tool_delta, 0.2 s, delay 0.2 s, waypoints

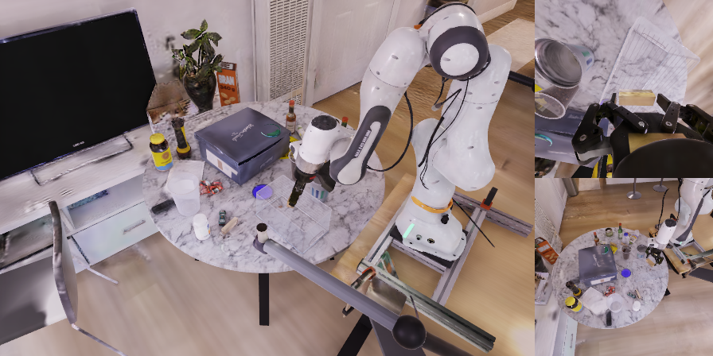R 98 927 845, -18 98 7, -37 0 -93, 88. Camera 1074, 0 70 71, 100 0 0

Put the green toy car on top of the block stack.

R472509457501502514496
